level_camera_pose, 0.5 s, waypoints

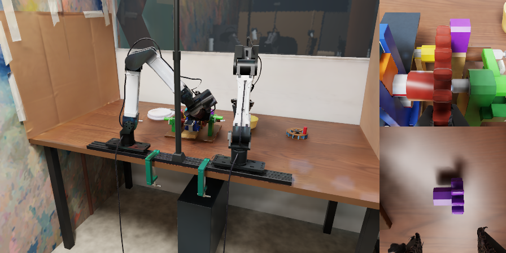R 247 461 1301, -13 98 -15, 91 6 -42, 36. L 67 450 1307, 27 46 85, 95 0 -30, 11. Camera 575, 0 36 93, 100 0 0
R562615575487598485591506458036 L517613577527546585595500470011

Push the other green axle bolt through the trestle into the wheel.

R563618573492598481592500460037 L517613577526546585596500471000
